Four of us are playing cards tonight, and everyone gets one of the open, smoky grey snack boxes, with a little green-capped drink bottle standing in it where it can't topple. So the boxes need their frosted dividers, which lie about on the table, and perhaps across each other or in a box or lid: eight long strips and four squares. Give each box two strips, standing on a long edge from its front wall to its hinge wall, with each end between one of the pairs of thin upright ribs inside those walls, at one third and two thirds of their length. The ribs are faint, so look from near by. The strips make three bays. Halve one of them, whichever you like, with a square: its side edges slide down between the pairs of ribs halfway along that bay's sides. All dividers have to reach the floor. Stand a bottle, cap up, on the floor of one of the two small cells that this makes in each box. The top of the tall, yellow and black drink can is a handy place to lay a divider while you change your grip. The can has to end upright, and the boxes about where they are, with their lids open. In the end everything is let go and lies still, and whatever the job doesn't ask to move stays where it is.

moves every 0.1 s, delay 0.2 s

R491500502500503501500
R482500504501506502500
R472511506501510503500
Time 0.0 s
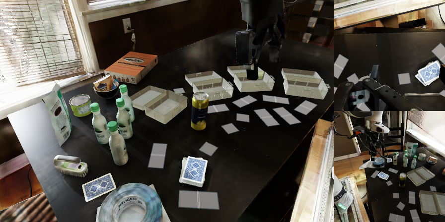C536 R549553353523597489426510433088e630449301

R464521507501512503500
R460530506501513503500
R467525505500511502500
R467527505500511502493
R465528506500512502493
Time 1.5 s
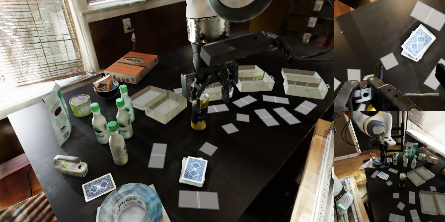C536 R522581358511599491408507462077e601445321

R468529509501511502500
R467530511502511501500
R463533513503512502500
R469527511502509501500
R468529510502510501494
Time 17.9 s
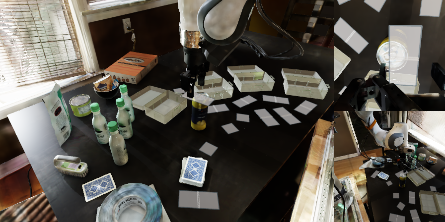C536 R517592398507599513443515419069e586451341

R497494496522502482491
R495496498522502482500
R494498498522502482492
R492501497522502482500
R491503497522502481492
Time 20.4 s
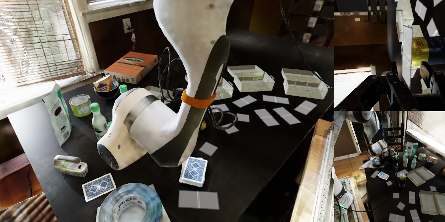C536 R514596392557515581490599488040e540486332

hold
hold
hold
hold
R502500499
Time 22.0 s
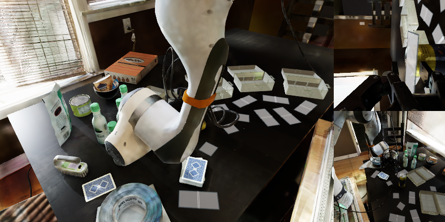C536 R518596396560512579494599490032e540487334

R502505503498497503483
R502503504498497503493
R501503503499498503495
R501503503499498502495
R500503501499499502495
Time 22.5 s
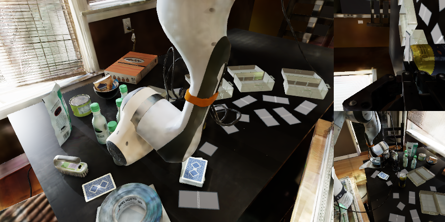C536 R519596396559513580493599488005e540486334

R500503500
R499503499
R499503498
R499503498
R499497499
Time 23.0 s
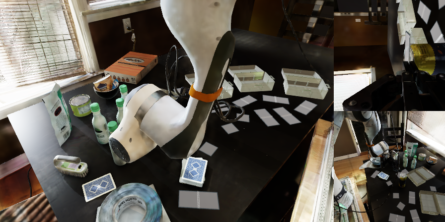C536 R519596397557515580491599488005e542484334

R499491499
R505486510494501504495
R510481520488502508495
R517482532483503512495
R523484541480503514495
R520487531484502509495
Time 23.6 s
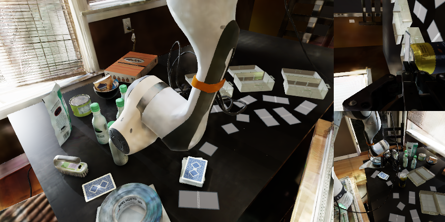C536 R519596400557523579485597482005e545480336

R522489531485502509495
R522491530484501509495
R516491522488500506495
R519489528487500507495
R521489533486501509495
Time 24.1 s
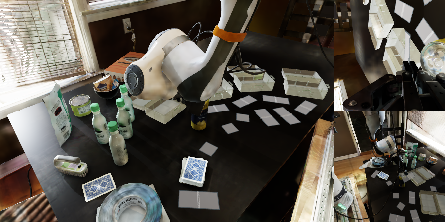C536 R526595412554550568468587462005e559467344

R517490526489501506495
R521490530487502508495
R522491532485502509495
R517493523487502507495
R520492528486502508495
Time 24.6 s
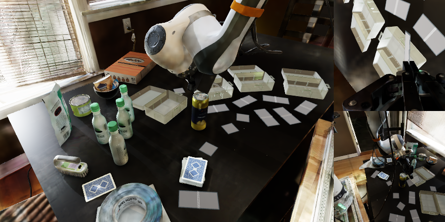C536 R531595424547566559456575450005e570461349

R521494530484502510495
R516495522487502507495
R519496528486502508495
R519498531484502510495
R514499524487502508495
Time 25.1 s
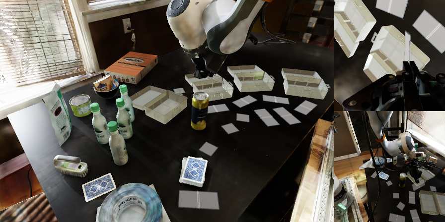C536 R537595435537581545445558440005e579459353

R516500532486502509495
R516504535485502511495
R510504528488501508495
R511509533487501510495
R509516534484500511495
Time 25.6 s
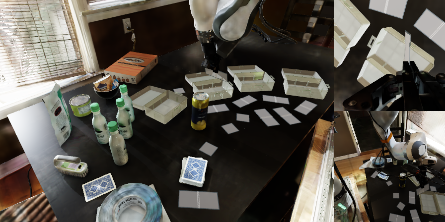C536 R544595444525592529436539434005e585458358

R504515527486500509495
R504519530487500510495
R502521528487500510495
R500521525487499510495
R498518521489499507495
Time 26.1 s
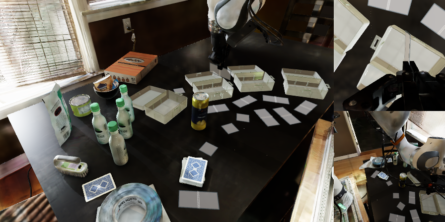C536 R550598454513598516430520432005e590461365

R497518515491499505495
R494518509491498504495
R492518505492498503495
R493516504492498503495
R494515504493498503495
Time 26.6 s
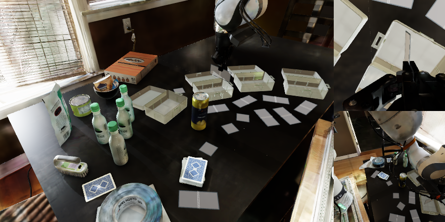C536 R552603460504600508427509432005e593466373

R495514504493498503495
R495514504493498502495
R495513503493499502495
R494511502494498501495
R493508501494498501495
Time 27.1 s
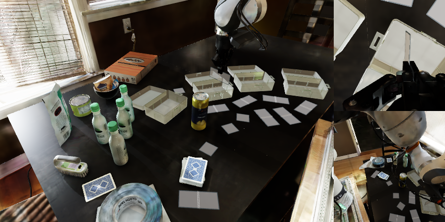C536 R553607461501600505427504432005e594469376

R493506500494498501495
R493504499495498500495
R494504499495498500495
R494504498495498500495
R495504498495498500495
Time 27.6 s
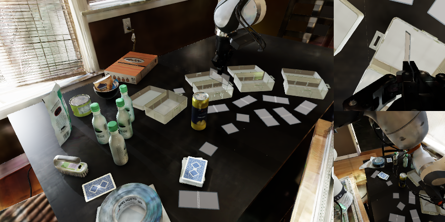C536 R552608462500600504427503432005e594471378

R497504498496499499495
R499503498497499499495
R500501498
R500500499
hold
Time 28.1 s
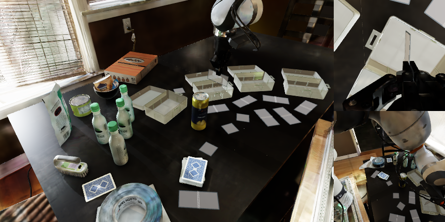C536 R551609462499600500428499431005e594472379

R502499499
R502499500
R503499500
R503499500
R502499499
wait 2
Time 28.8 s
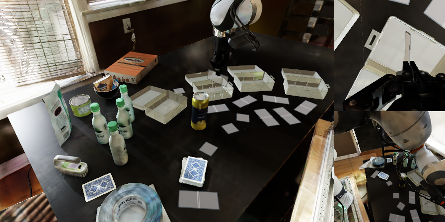C536 R551610462500600499428499430005e593472379

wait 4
R504501499501500498495
R506503500501500496495
R507504499500500496495
R505506499500500496495
R504509499500500497495
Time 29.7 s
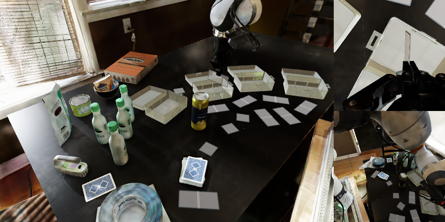C536 R551610462501600499428500430005e593473379

R504508500
R503510501
R503512501
R502511501
R502510502
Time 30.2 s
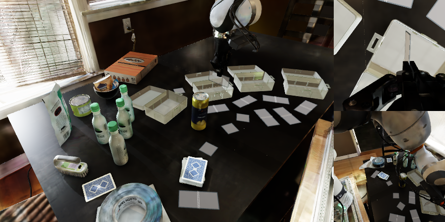C536 R552611462502600499429501430005e592473379

R501508502
R501507503
R501507503
R501507503
R501506503
R500505504
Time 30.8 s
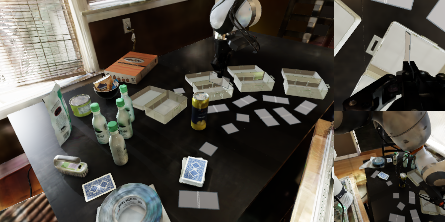C536 R553612461503600498429501430005e592473379

R498503505
R498501505
R497500504
R498500503
R499500502
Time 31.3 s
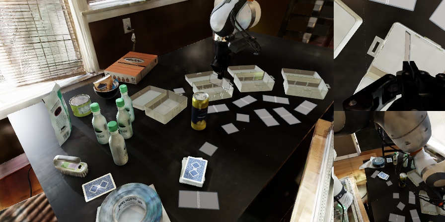C536 R553614461504600499428502430005e592474380

R499500500
hold
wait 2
R499500499500507500495
R498501498500515500495
R498501498500521500495
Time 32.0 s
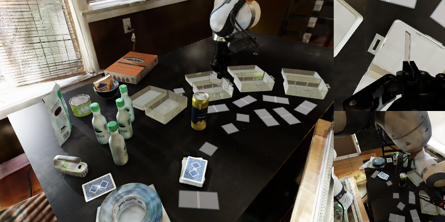C536 R553614462504600499428503431005e591474380

R498501498500524500495
R499502498500525501495
R498502499499526501495
R498502499499527501495
R498502499499527501495
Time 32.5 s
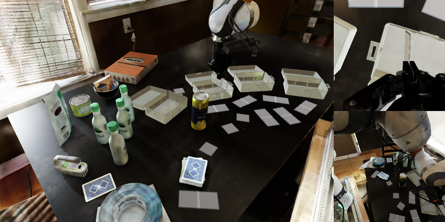C536 R552614462505600499413504451005e590475380

R498501498499519501495
R498500498499512501495
R499500498499506502495
R499500499498504502495
R500500499498503502495
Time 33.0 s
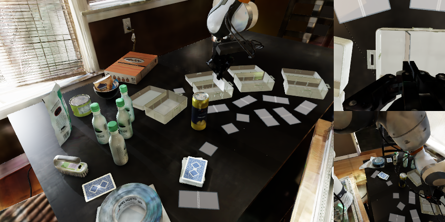C536 R552615462505600499404504472005e588475380

R500500499499502502495
hold
hold
hold
hold
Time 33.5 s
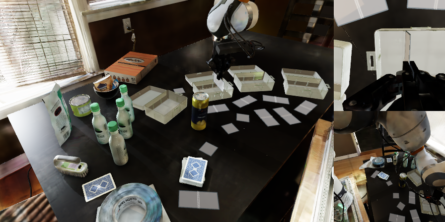C536 R552615462503600498403503476005e588475380

hold
hold
hold
hold
hold
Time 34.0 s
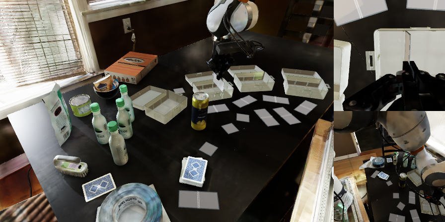C536 R552615462503600498403502475005e588475379

hold
R501500499500501499495
R502500499
hold
hold
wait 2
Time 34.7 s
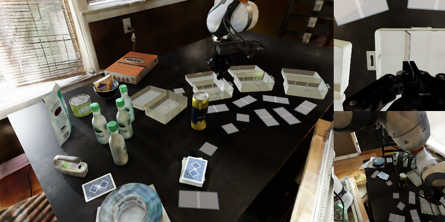C536 R552615462503600498403503475005e588475379

hold
R501501499
R501503499
R501503499
R501503499
R501502500
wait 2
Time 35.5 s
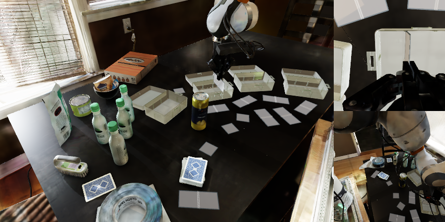C536 R552615462504600498403503476005e587475380

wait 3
R500501501
hold
R500502501
R500503501
R500503501
R500503502
R499503502
R499503502
R499503503
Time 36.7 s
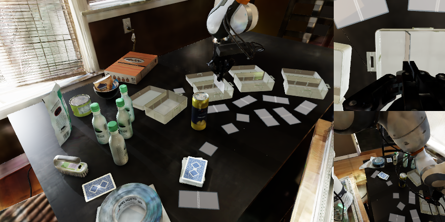C536 R552616461504600497403503476005e587476380

R499504503
R499504504
R499505504
R499506504
R499505504
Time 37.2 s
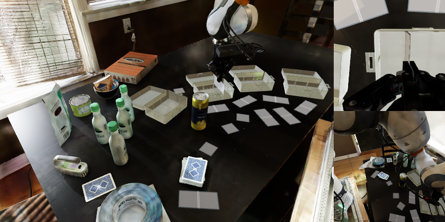C536 R552617460504600497403503476005e587476380

R499503505
R499501505
R499500505
R499500505
R499500505
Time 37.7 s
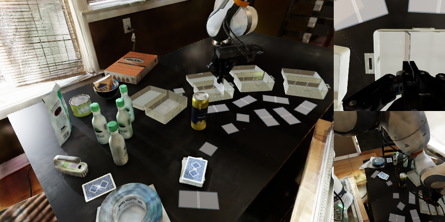C536 R553618460504600497403503476005e587477381

R499500505
R499500504
R499501503
R499501503
R500501502
hold
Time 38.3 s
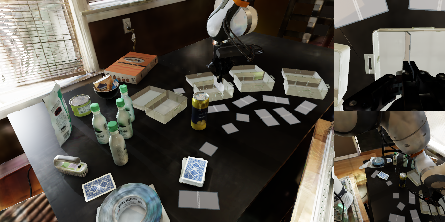C536 R552618461504600498403503476005e587477381

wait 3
R500503499
R500506499
R500510499
R500511500
R500509500
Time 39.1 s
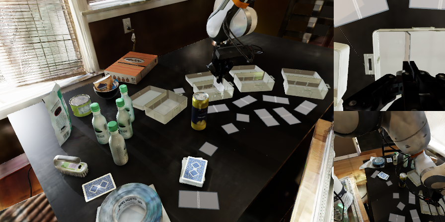C536 R552619462504600498403503476005e587478381

R500509500
R500508500
R500506500
R500506500
R500506500
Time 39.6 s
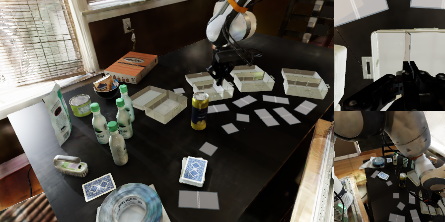C536 R552623462504600498403503475005e586480383

R500505500
R500505499
R500505499
R500505499
R500505499
R500505499
R500505499
R500505499
R500505499
R500505499
R500505499
R500504499
R500504499
R500504499499500500523
R500504499499500500523
R500504499499500500522
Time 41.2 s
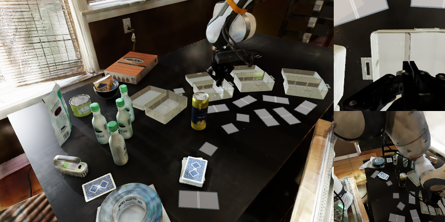C536 R552624462504600498403503475005e586480383

R500500501500500500512
R499495502
R499492502
R500492501
R501493498
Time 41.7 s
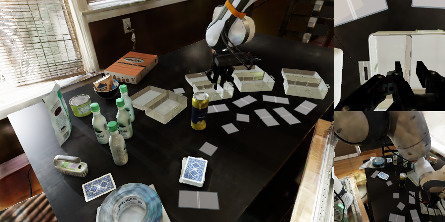C536 R552627462504600498403503475028e585482384

R501495496
R502495496
R502497495
R503498494
R503496494
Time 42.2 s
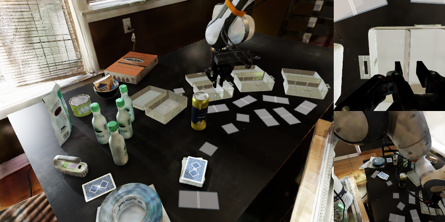C536 R552625463503600499403503475028e586482384

R503493494
R502484496
R501477497
R508472489
R514470480499501501500
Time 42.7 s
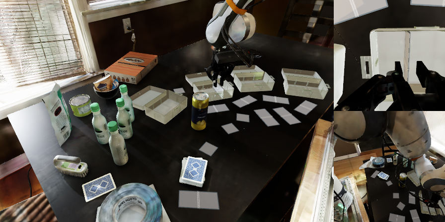C536 R552623462504600498403503475028e586480383

R523479469499501501510
R529489461499501501510
R533497457500502502508
R525501468501501503500
R525503469502501503506
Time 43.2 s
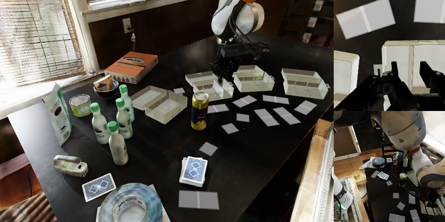C536 R558615455505600497403504477038e589472377

R525503469502500504506
R528503466502500504505
R522501473502500504500
R523500473502500503507
R524500472503500503507
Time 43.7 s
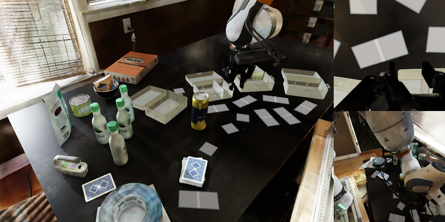C536 R568618442505600497402504479044e593466372

R527501468503499504505
R522501475503499504500
R524501474502499504506
R525500473503500503506
R526501472503500503507
